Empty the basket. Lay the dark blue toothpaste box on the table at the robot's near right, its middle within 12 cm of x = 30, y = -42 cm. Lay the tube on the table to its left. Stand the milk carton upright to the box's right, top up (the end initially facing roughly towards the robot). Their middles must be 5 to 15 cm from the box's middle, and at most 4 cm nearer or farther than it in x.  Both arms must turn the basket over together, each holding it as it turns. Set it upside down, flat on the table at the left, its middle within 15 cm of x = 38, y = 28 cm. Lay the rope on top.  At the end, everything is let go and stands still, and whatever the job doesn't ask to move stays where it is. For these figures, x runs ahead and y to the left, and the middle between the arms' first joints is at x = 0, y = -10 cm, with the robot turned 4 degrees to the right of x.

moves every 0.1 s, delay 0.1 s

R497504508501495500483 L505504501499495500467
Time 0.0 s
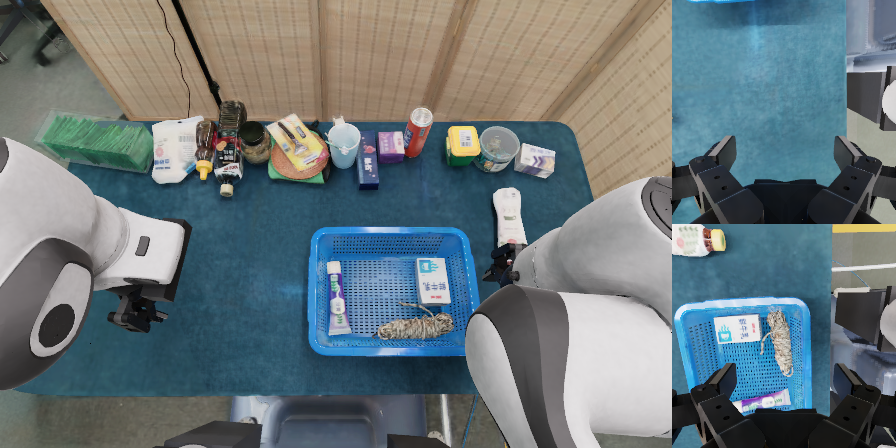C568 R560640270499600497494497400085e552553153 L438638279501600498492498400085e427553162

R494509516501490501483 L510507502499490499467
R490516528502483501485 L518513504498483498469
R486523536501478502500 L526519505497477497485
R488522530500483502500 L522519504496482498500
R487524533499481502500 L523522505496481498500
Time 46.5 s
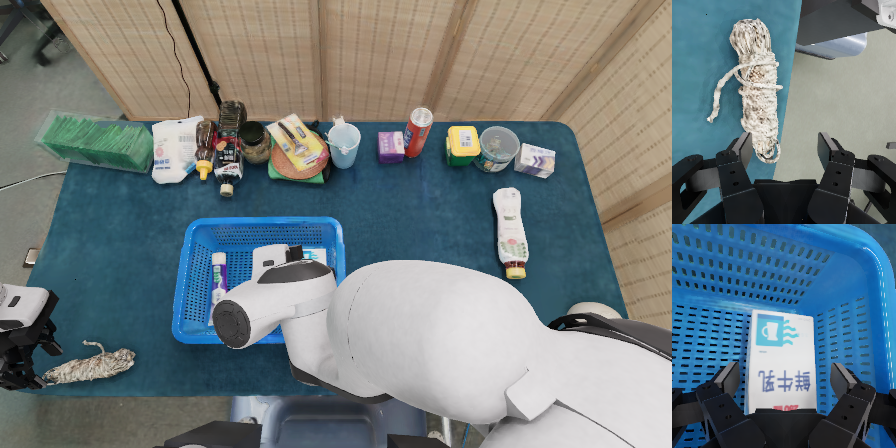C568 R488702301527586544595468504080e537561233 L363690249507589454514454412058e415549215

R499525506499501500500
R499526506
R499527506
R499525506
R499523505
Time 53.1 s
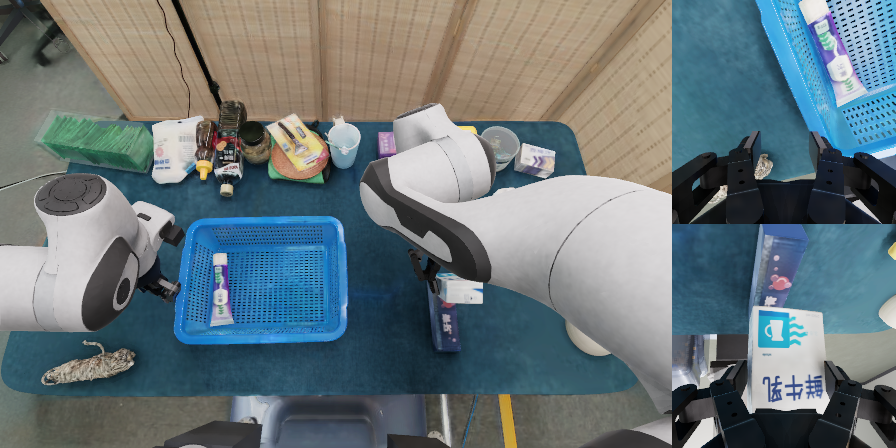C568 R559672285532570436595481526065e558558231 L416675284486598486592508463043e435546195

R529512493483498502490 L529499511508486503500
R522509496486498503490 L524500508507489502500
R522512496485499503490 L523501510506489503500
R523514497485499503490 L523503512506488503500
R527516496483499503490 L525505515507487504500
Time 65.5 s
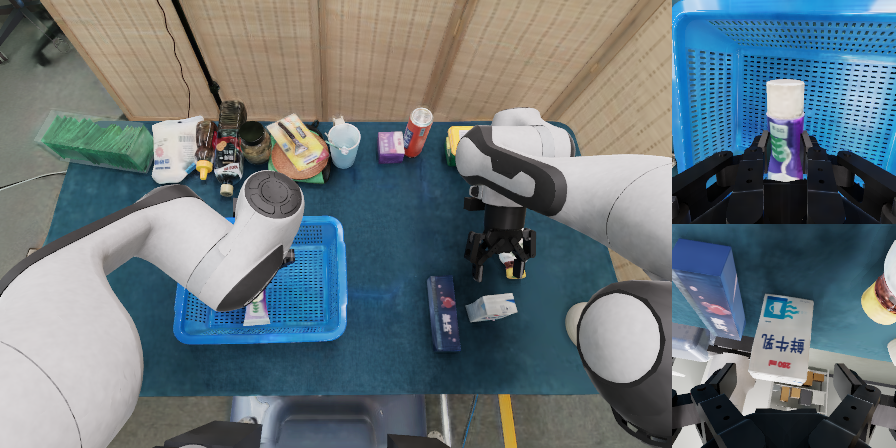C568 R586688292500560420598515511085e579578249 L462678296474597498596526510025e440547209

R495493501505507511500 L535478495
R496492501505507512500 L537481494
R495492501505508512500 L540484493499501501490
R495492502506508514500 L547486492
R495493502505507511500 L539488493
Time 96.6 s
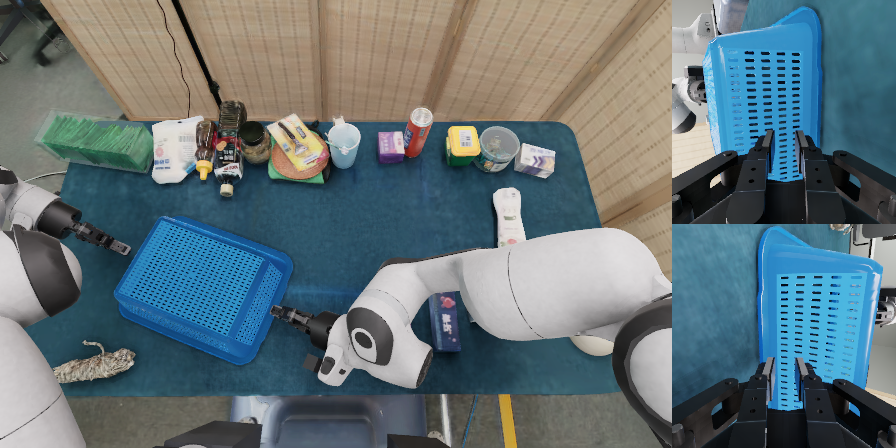C568 R470703278419547534456412516019e579580250 L380699313583546467458589518019e396604267

R518489500500488493500e504482483 L480480490507506506540e510481498
R518488502500485491500e505484484 L482477479511510508540e521463495
R518489503500486491500 L485479475512511508540
R520487510501486489540 L489476470515512509527
R523486512502485489540 L490475467517513510514
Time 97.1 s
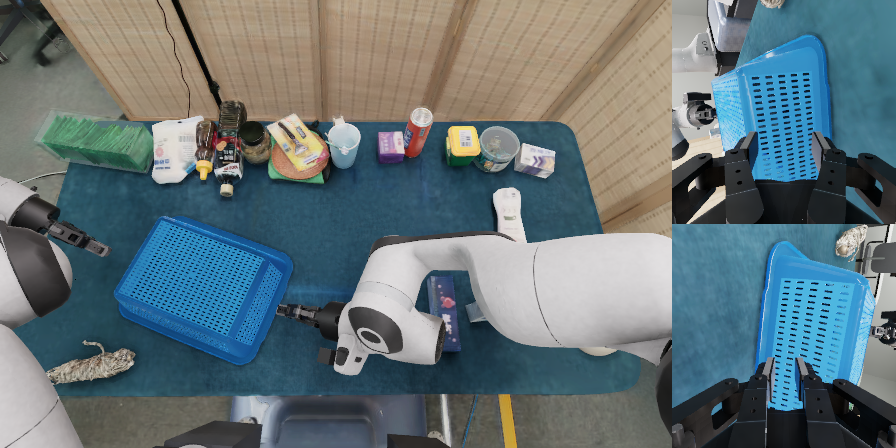C568 R474698279418553521447415505020e582575244 L375690308578551464457586529054e398596265

R521489511502487490540 L491481471515511509500
R521489512502489492540 L492482466517511509500
R516492509501492495538 L492490476513508508500
R518491508501489494525e505485481 L490491470515510509500
R516493506501491496512e497481480 L489494477511508508500
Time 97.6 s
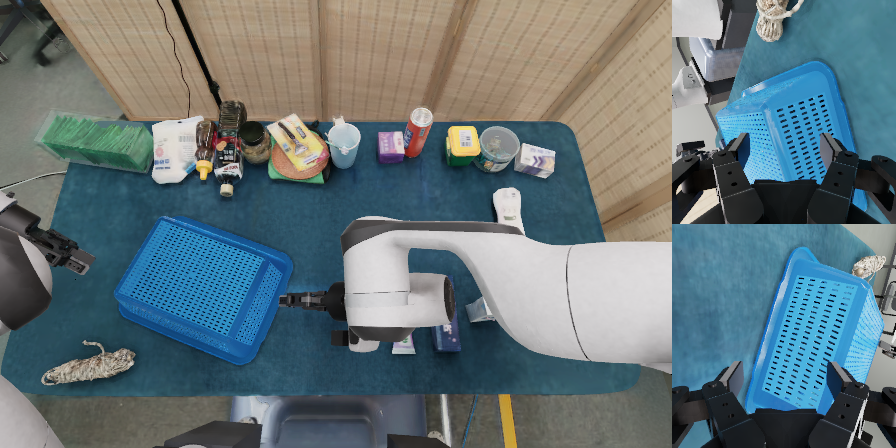C568 R479693283423563508437423490085e584571239 L374682297569563464458575551062e407578258

R525488507502489493500 L487496470514510509500
R535484507503486489500 L486496464517512510500
R536487506503488488500 L486498469515510509500
R545486507503487484500 L488498465516511509500
R549485506504486483500 L487500462518512509500
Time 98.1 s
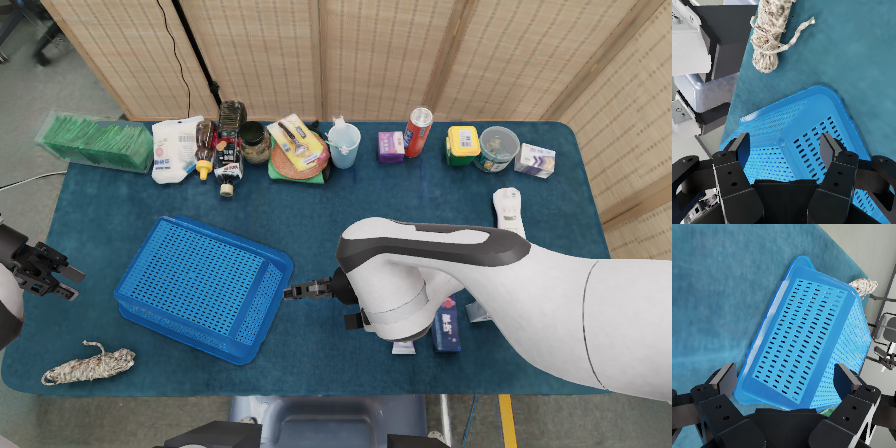C568 R483687285424565498437425478085e579562230 L373681286561572466460565565062e412567249

R545488505503488485500 L486502467516511509500
R548485508503487485500 L487502464517511509500
R549481511504486485500 L486502461518512510500
R542482512503488488500 L485501467517510509500
R545480514504488487500 L486500465518510509500
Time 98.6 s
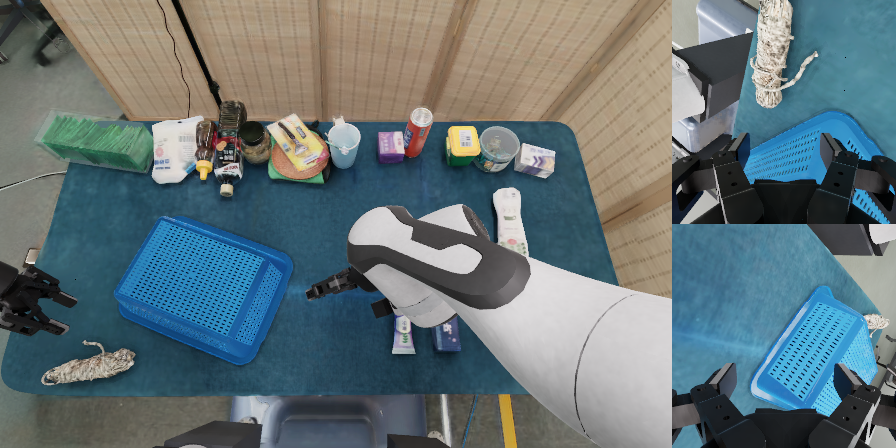C568 R496681286435575488434436462085e563551216 L371683272551581471468549581062e415557235

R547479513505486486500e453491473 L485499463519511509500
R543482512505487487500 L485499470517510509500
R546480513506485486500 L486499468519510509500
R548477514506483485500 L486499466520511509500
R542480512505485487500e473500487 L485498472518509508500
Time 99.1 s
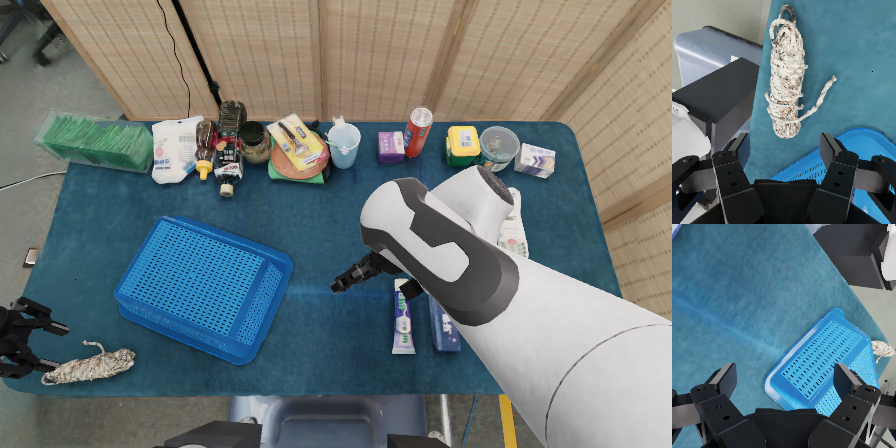C568 R508674289447582481434445449085e550548208 L369685257541589479478532592062e414549216

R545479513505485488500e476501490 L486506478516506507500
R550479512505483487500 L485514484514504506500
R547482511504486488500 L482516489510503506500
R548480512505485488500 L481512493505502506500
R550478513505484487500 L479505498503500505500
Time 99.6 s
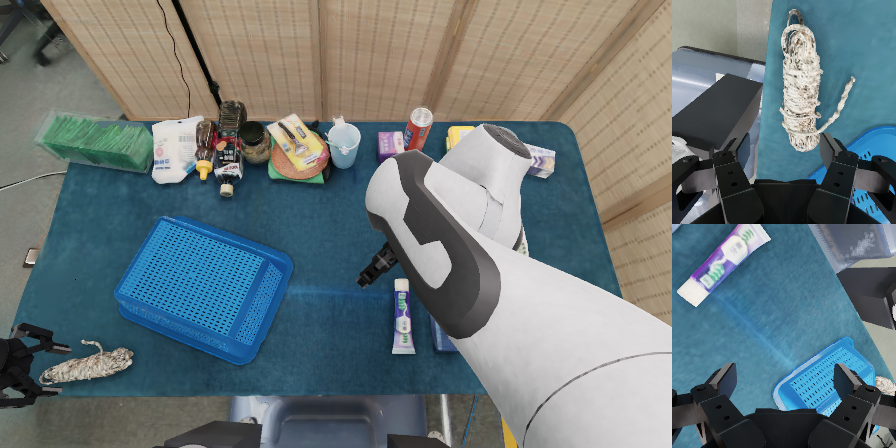C568 R520665292463589476440457432085e541548203 L371690248537592489487517598062e414547201

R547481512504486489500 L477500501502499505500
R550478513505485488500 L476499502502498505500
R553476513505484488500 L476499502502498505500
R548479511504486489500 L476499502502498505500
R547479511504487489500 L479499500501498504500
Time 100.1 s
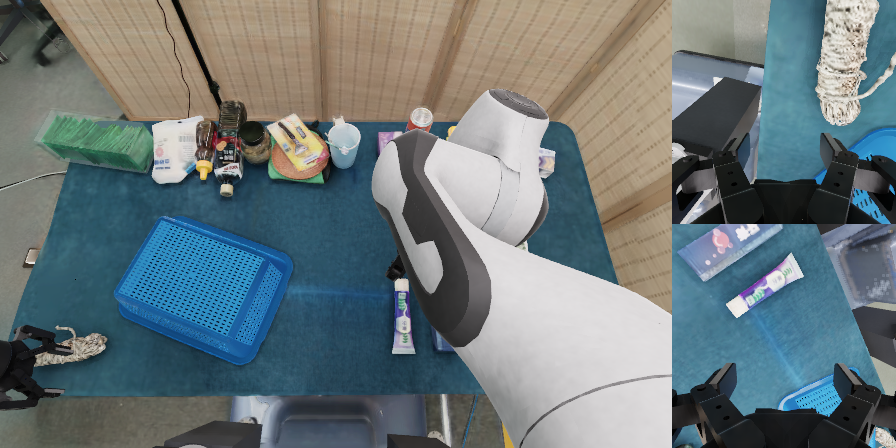C568 R531658294477594474450466421085e538548202 L370690249535593491486515598062e414547201

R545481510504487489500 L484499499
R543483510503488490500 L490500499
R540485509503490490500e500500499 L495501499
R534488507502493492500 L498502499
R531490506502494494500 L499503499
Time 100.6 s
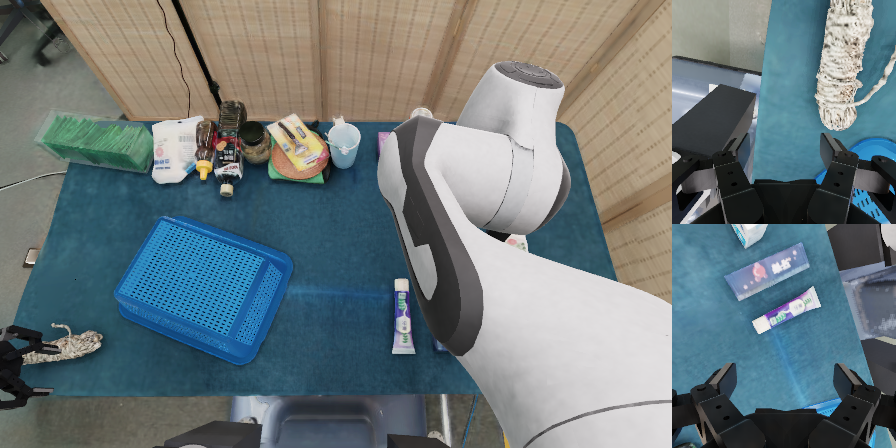C568 R541652297489596476459473413085e536549201 L365689249533594493484513598062e413547201

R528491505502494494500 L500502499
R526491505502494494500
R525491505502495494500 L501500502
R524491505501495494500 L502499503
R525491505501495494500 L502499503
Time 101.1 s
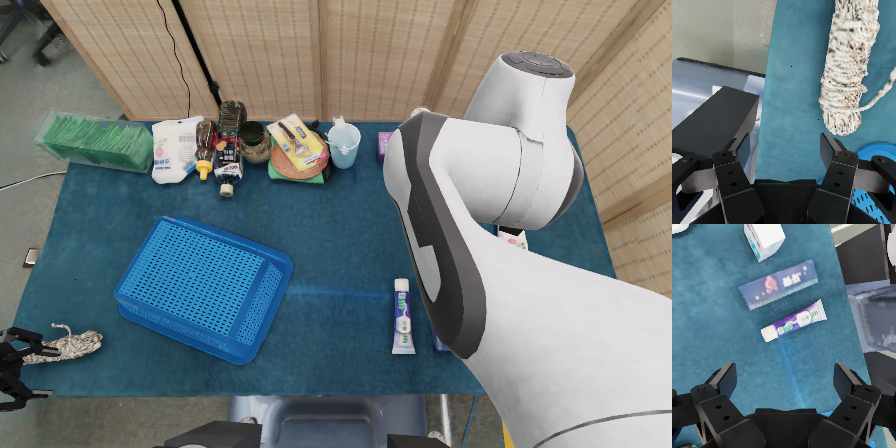C568 R545650298494597477464476410085e535549200 L365690248533594491484514598062e413547203

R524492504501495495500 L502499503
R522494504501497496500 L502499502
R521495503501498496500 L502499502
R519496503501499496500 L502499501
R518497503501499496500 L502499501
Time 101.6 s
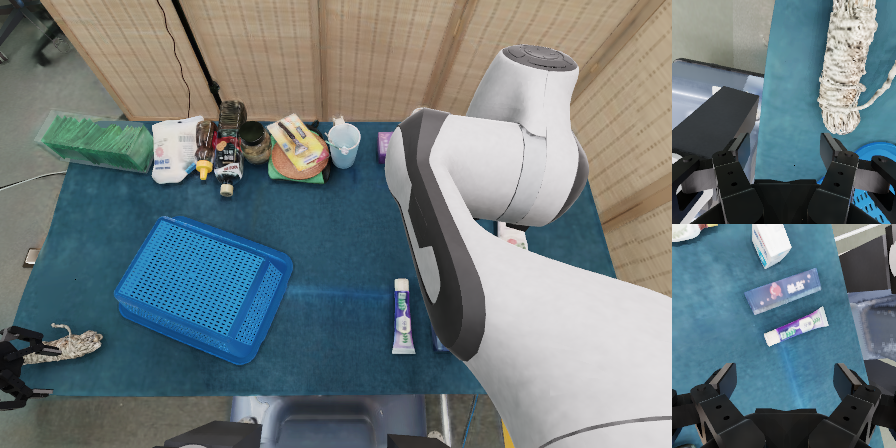C568 R547649298496597477466477409085e535549200 L365690248533594491485514598062e413547203

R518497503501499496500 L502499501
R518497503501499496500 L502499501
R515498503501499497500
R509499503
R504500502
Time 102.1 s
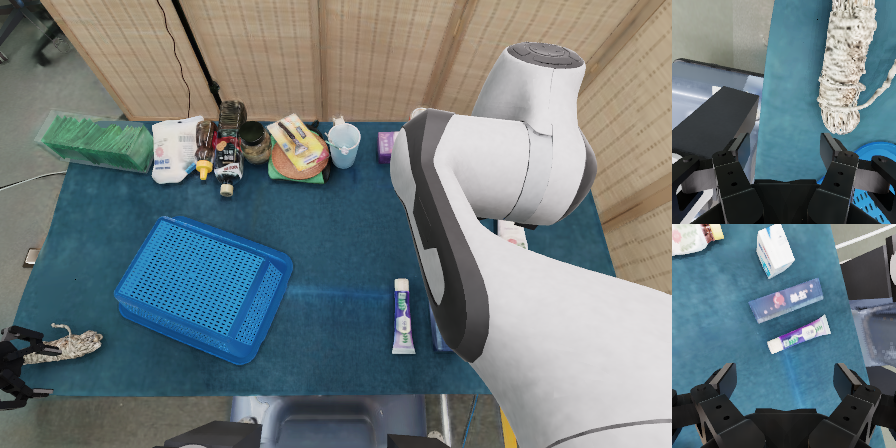C568 R551648299499597477466478408085e535549200 L365690248533594491485514598062e413547203

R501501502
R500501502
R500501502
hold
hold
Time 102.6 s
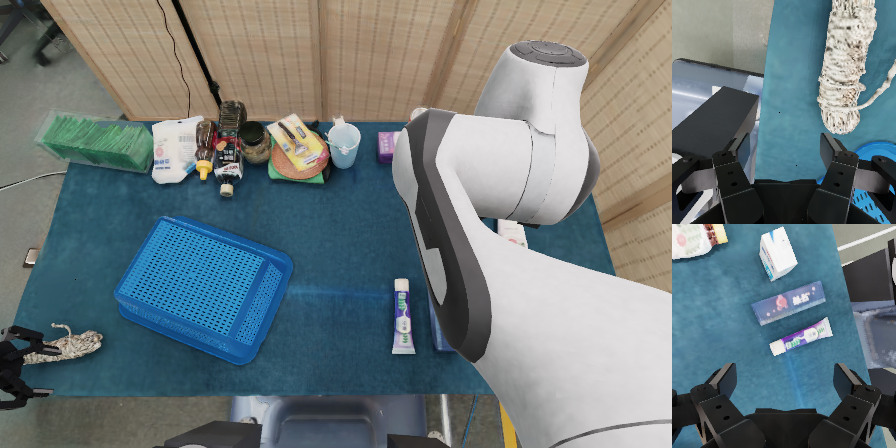C568 R552648299500597478466479408085e535549200 L365690248533594491485514598062e413547203

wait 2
L488499506
L476499511501500499500
L462500515
L455503513499502498500
L453507508496503499500
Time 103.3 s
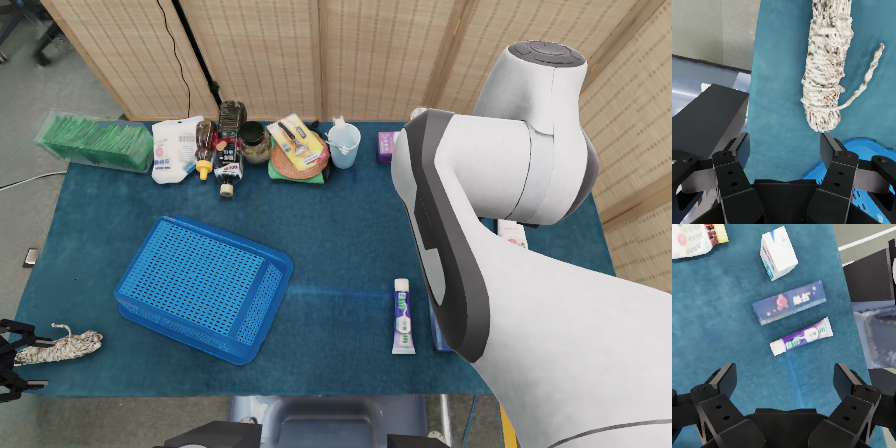C568 R551648299500598478467479408085e535549200 L361688253534594497482510598062e413548206

L456511504495504500500
L466512500495503500500
L472511499496503499500
L477510499497502498500
L479508500498502498500
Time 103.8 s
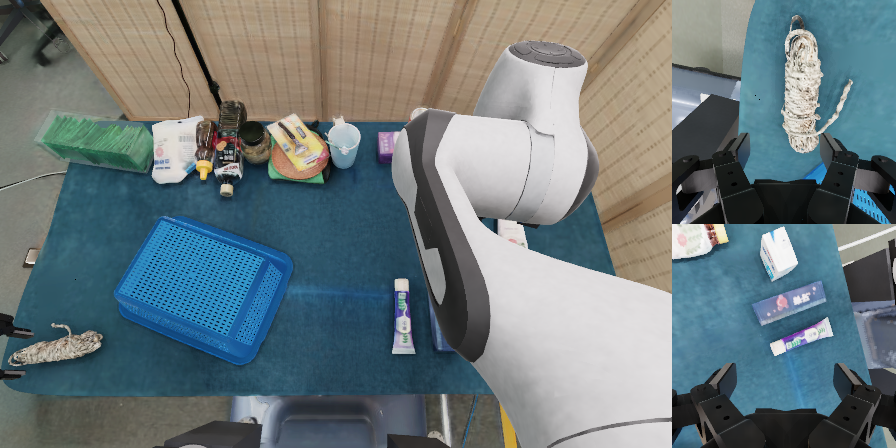C568 R552648299500598478466479408085e535549200 L351688257534594495483511598062e412551220

L480508500498502499500
L481508500498502499500
L482508500499502499500
L482509500499502498500
L483509499499502498500
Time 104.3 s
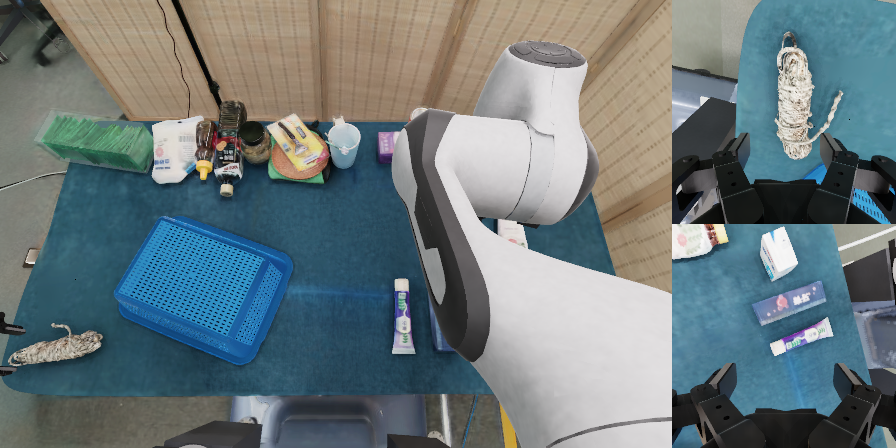C568 R552648299500598478466479408085e535549200 L346687258534594495483512598062e411553224

L486510498498502498500
L489510497498503499500
L491510497498503499500
L492509497
L492509496
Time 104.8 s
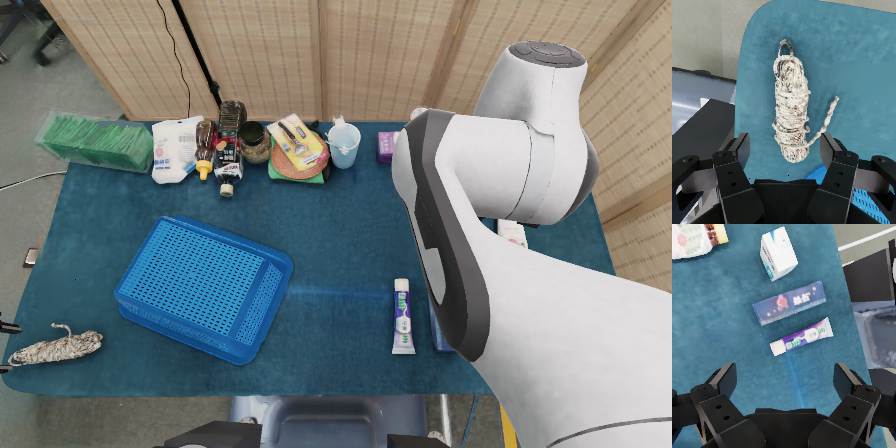C568 R552648299500598478466479408085e535549200 L344688259534594494483512598062e410554227

L493508496
L494507496
L497505498
L499502500
hold
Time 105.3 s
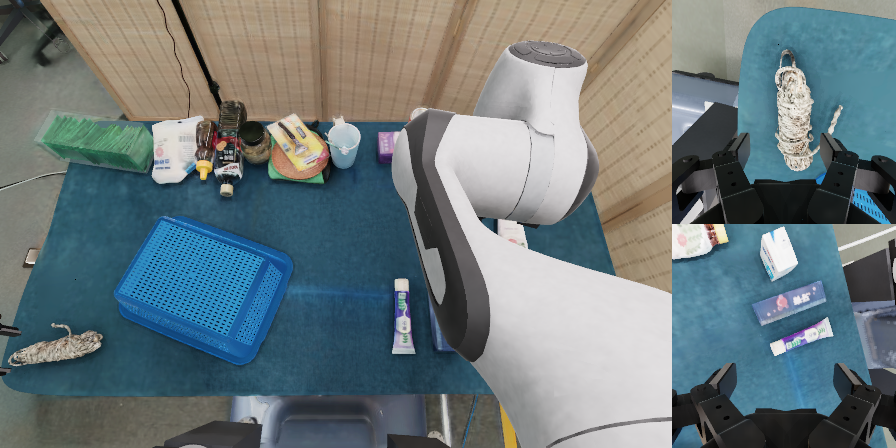C568 R552648299500598478466479408085e535549200 L342690257535593492486514598062e409556231

L501498501
L501497501
L501497500
L502497500
L502497500
L502497500
L502497500
L502497500
L502497500
L502498500
L502498499
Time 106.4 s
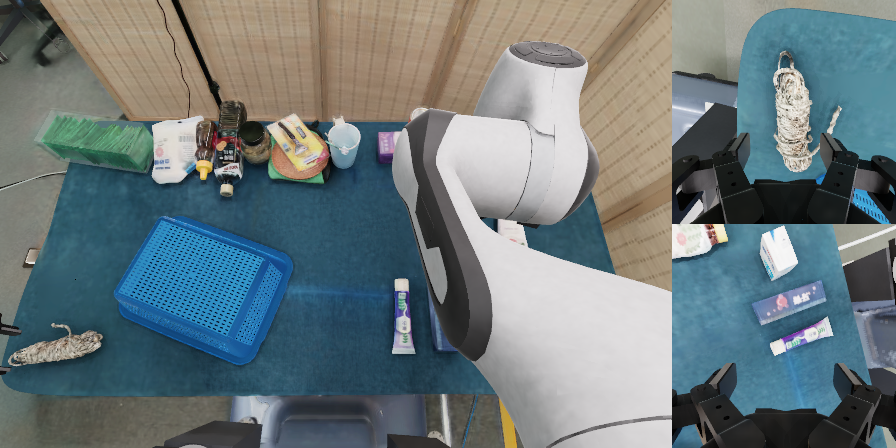C568 R551648299500597478467479408085e535549200 L342690258535593492486514598062e409556231

L502499499
L502501499
L502501499
L501501499
hold
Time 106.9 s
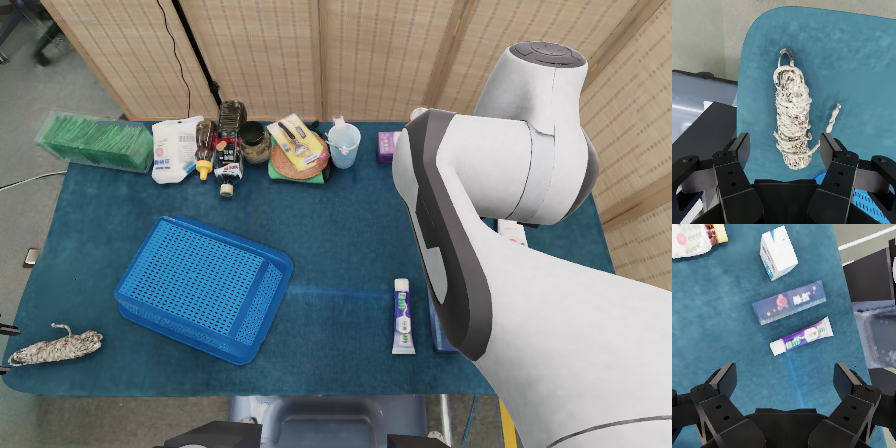C568 R551648299500597478467479408085e535549200 L342690258535593493485513598062e409556231

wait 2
L499515500500498501500
L498526499500497501500
L497529499499497501500
L495534498
L492536498
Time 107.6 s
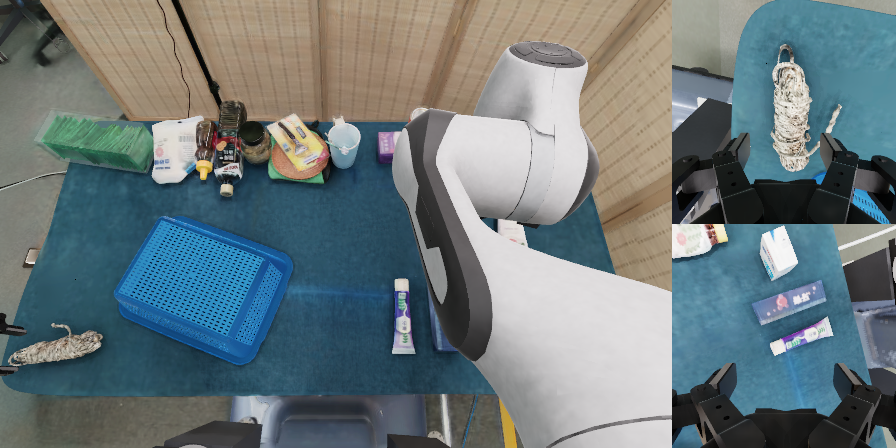C568 R551648299500597478467479408085e535549200 L344693258536593495482512598062e408557231

L491536498
L491531498
L490528498
L490524500
L489523501
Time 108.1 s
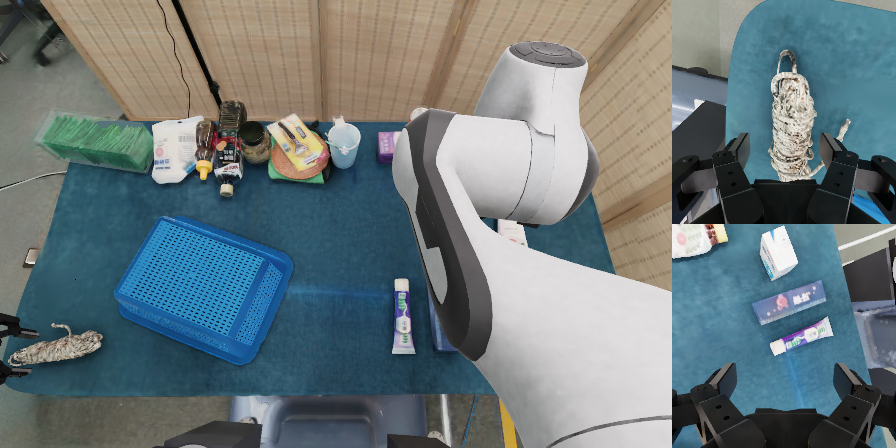C568 R551648299500597478467479408085e535549200 L344700257536593495481513597062e406560237

L489522501
L489522501
L489522501
L489521501
L489518501
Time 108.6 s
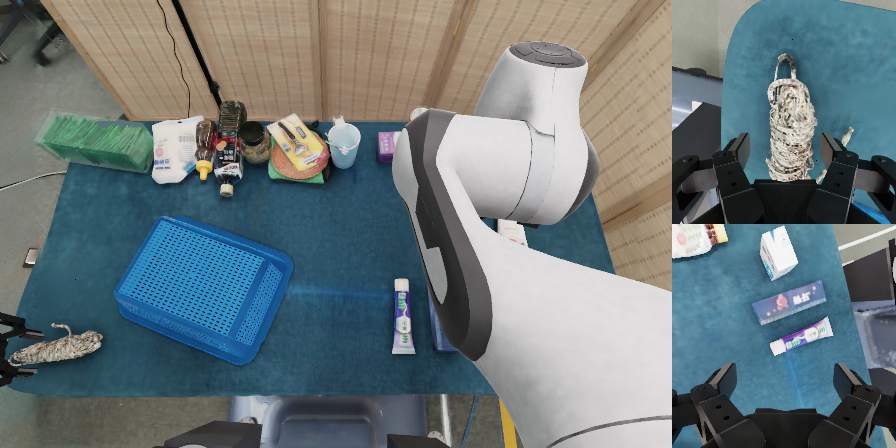C568 R551648299500597478467479408085e535549200 L345704257536593495481513597062e405562239

L489516501
L489514501
L489513502
L491512500
L494510499
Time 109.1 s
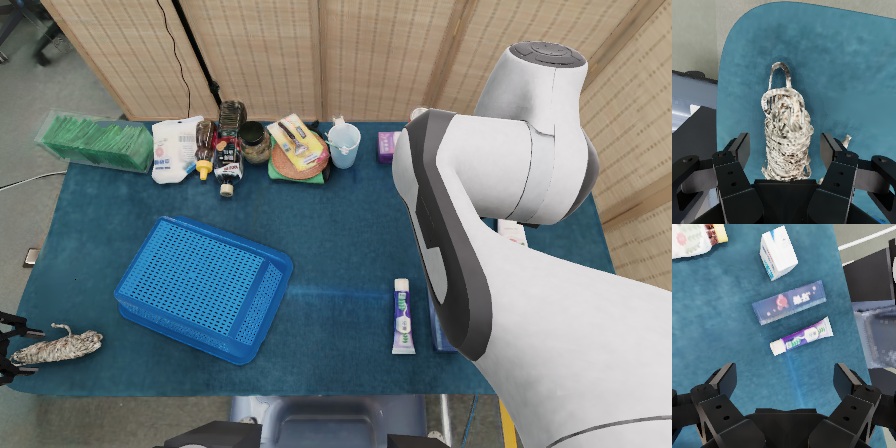C568 R551648299500597478467479408085e535549200 L343706258535593495482513597062e404563241

L497507498
L499503499
hold
L501496501
L501496501
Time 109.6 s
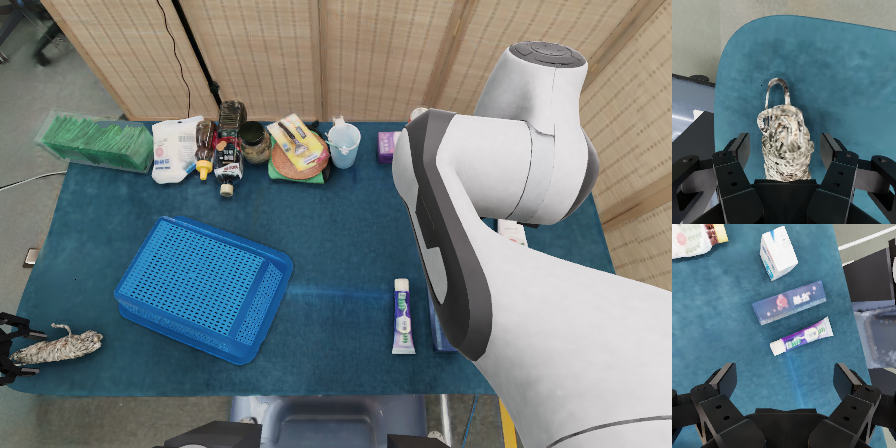C568 R551648299500597478467479408085e535549200 L341709257535593492483515597062e403566244

L502496501
L502496500
L502496500
L502496500
L502496500
L502496500
L502497500
L503498499
L503499498
L503500498
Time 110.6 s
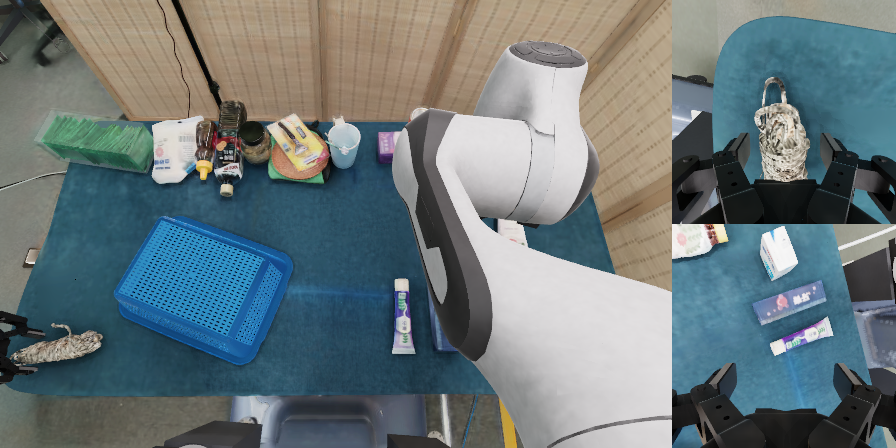C568 R551648299500598478466479408085e535549200 L341708258535594493483513598062e403566243

L502500498
hold
hold
hold
hold
L500500500500499501460
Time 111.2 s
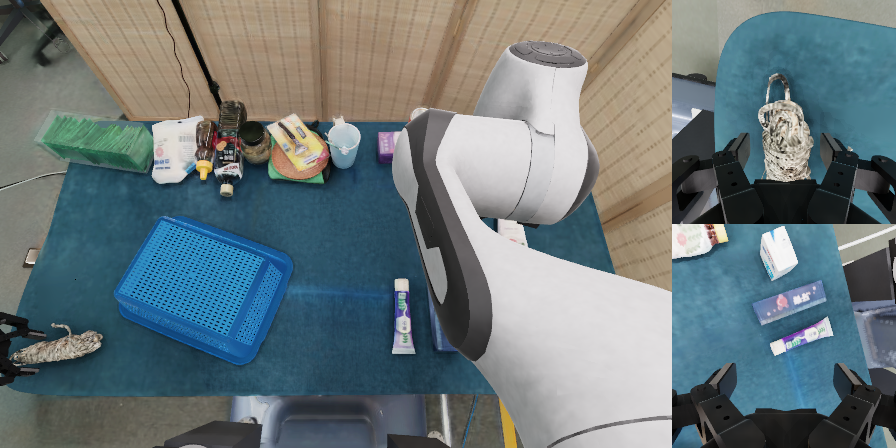C568 R551648299500598478466479408085e535549200 L342708257535593493482514597062e403565243

L500500500500499501460
L500500500500499501460
L500500500500500500475
L500500501500500500485
L500501501500500500485
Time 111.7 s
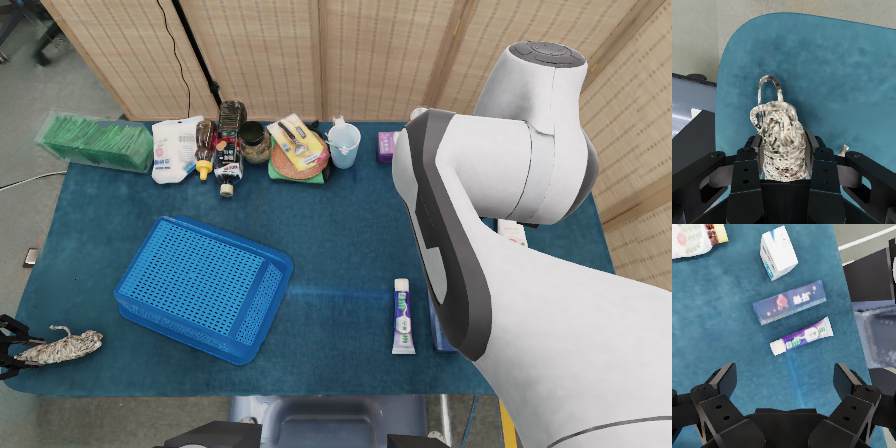C568 R551648299500598478466479408085e535549200 L342708257535594494482513597033e404565242

L500501501500500500485
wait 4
L503486502
L505471502500501500490
L523456506499505500490
L541444507499509499490
L558440510499511499490
L567439511500512498490
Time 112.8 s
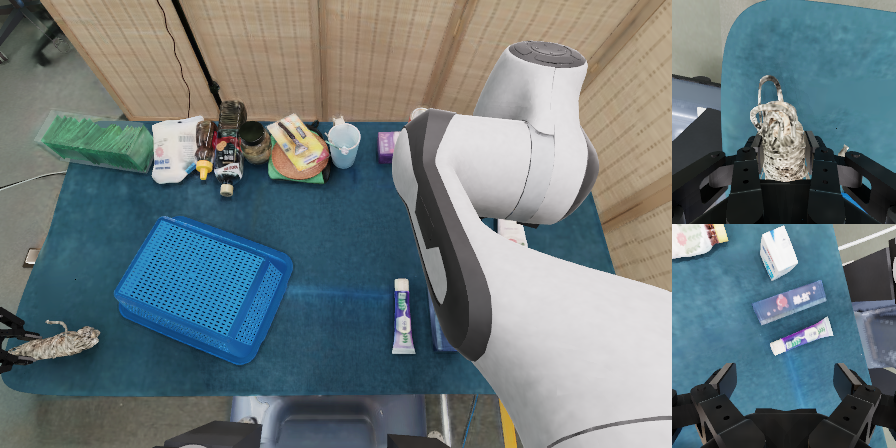C568 R551648299500598478466479408085e535549200 L346698260533594491486514598033e409559235

L571444512501513498490
L571448512502513498490
L562458513502512498490
L553467513501511499490
L545475512500510500490
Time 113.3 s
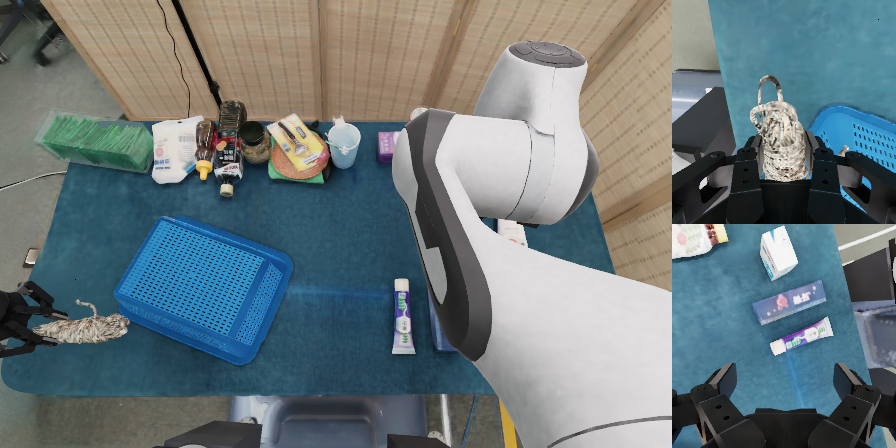C568 R551648299500598478466479408085e535549200 L371680268533594488501512599033e415548208

L529484507498508501490
L527489508497508502490
L527492511496509502490
L531492515496509503490
L525493512496508503490
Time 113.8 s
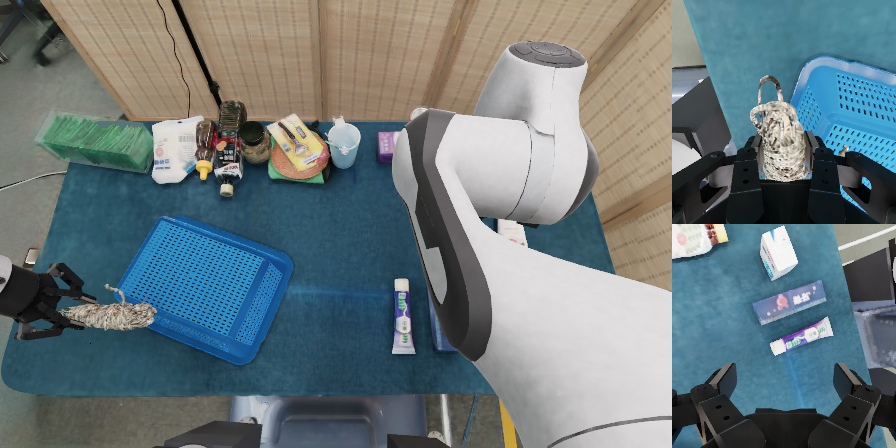C568 R551648299500598478466479408085e535549200 L385675275533593487511510599033e416547200

L527493514497507502490
L527492517497507502490
L531492520498508501490
L525492518498506501490
L527492521498505500490
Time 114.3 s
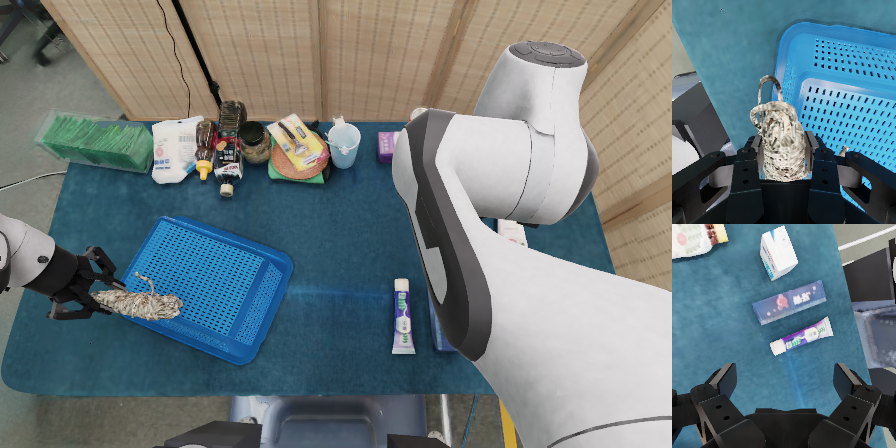C568 R551648299500598478466479408085e535549200 L398675281529594482521512597033e418547202

L529492524498505500490
L532492527497506500490
L525494523497505501490
L526498524496506501490
L525501524496506501490
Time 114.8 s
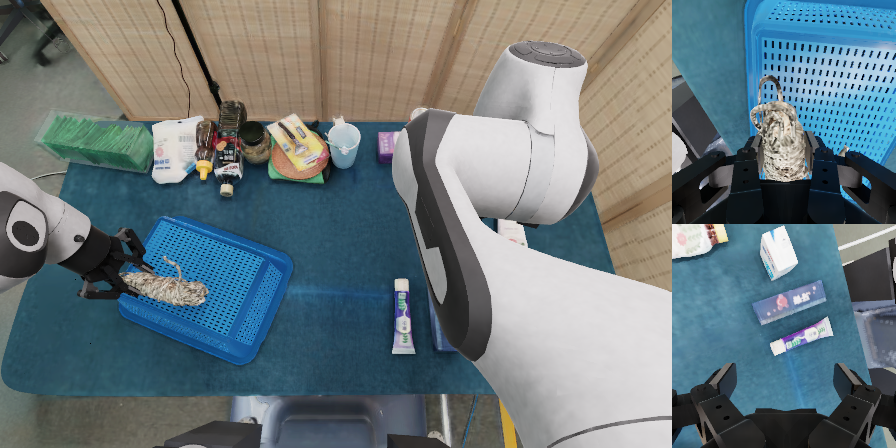C568 R551648299500598478466479408085e535549200 L410672289529594482529510595033e420546204

L524503525495506501490
L517504520495505502490
L511512517495503502490
L505517513495502501490
L502519510496501501490
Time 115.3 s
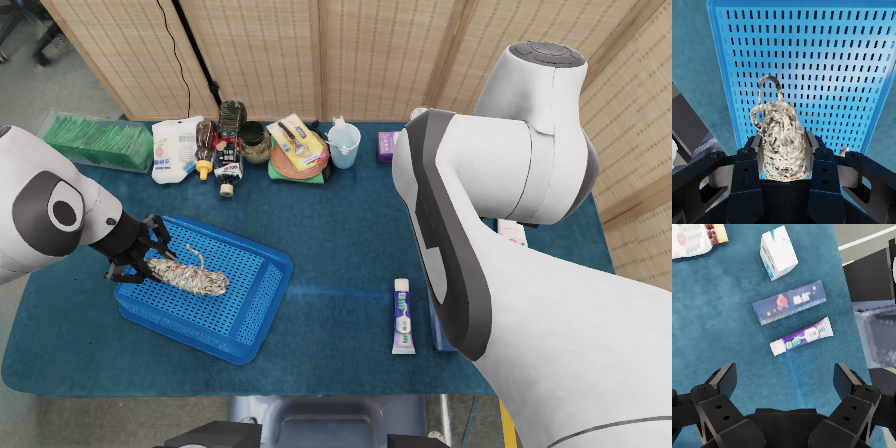C568 R551648299500598478466479408085e535549200 L419672295527594480535510593033e423547209

L499516509497502501490
L498516509498502501490
L497514509
L497514509
L497515508
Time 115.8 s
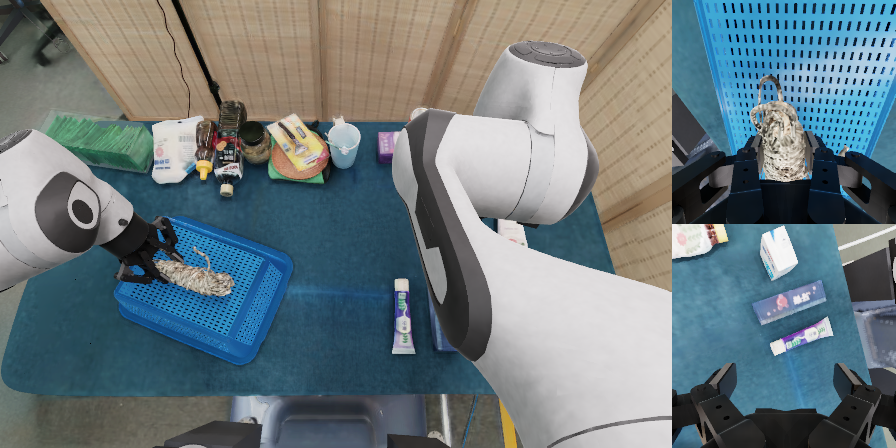C568 R551648299500598478466479408085e535549200 L420676295527594478535512593033e425547214

L497516508
L497516508
L497514507
L497511507
L497509507
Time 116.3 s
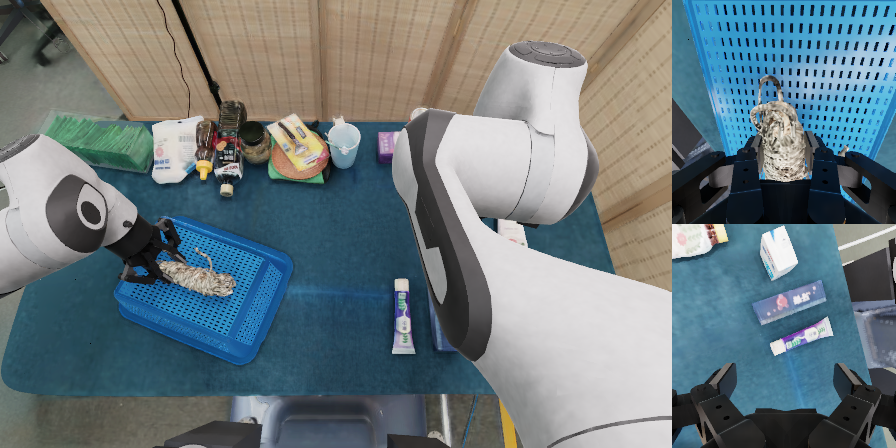C568 R551648299500598478466479408085e535549200 L420679296527594478535512593033e426548216

L497507507
L497506507
L497506507
L497506506
L497505505
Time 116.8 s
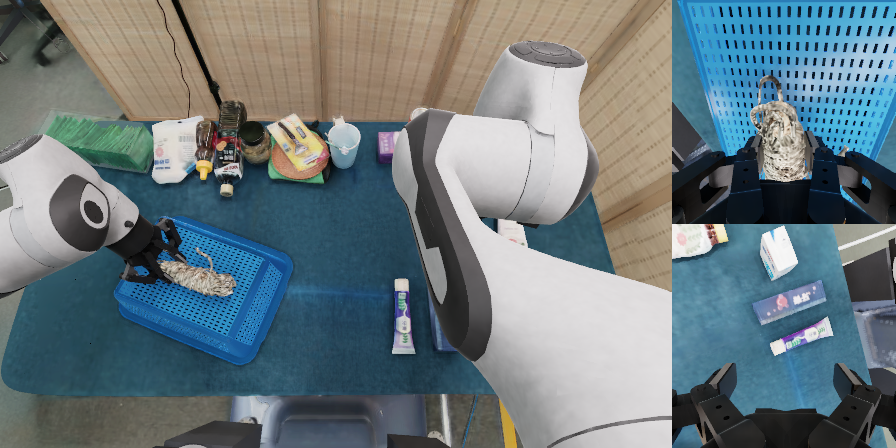C568 R551648299500598478466479408085e535549200 L420680296527594477535512593033e426548218

L498503503
hold
hold
L500498498
L500498498
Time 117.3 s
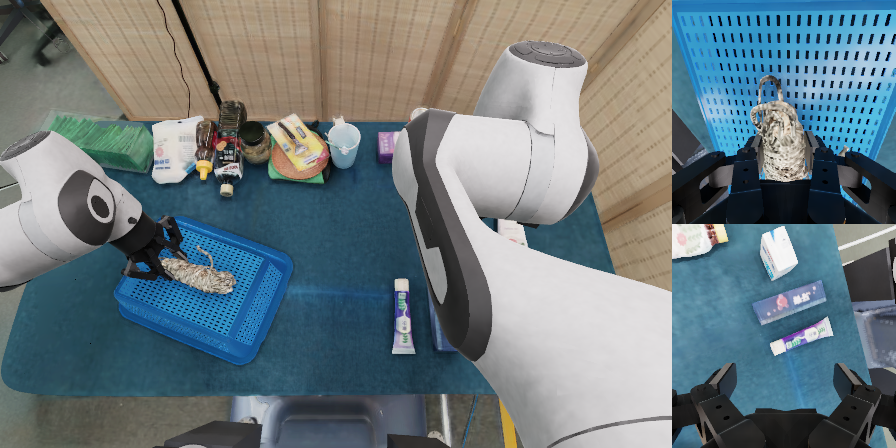C568 R551648299500598478466479408085e535549200 L420682298526594476536513592033e427549221

L500498498
L500498498
L500498498
L500498498
L500498498
L500498498
L500498498
L500498499
L500498499
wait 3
L501498500
L501498500500500500525
